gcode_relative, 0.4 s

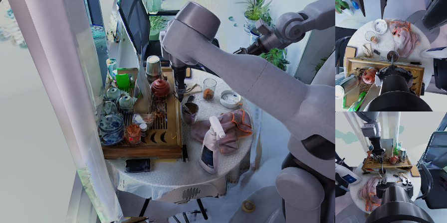R 461 -118 196, 52 47 -71, 67 -75 -1, 57. L 524 65 128, -3 -5 -100, -76 64 -1, 10. Camera -17 713 974, 46 -49 -74, -73 -69 0

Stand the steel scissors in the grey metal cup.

T1 G91 G1 X0.0 Y0.0 Z0.0 A0.0 B0.0 C0.0 S57.1
T2 G91 G1 X-2.1 Y-1.5 Z-12.0 A0.0 B0.0 C0.0 S0.0
